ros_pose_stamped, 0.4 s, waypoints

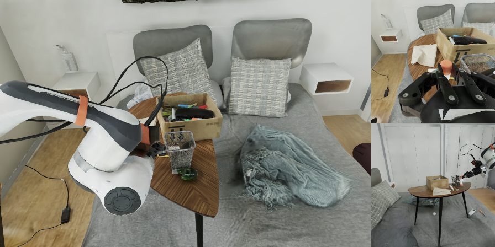R 651 -109 125, 43 83 -34, 89 -45 3, 26. Camera 462 -728 652, 38 72 -58, 88 -47 0
pose: {position: {x: 0.6507, y: -0.1089, z: 0.1245}, orientation: {x: -0.694, y: -0.435, z: -0.494, w: 0.291}}
gripper: {position: 0.0255}

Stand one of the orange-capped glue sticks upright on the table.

pose: {position: {x: 0.6438, y: -0.1142, z: 0.0960}, orientation: {x: -0.713, y: -0.412, z: -0.487, w: 0.290}}
gripper: {position: 0.0151}
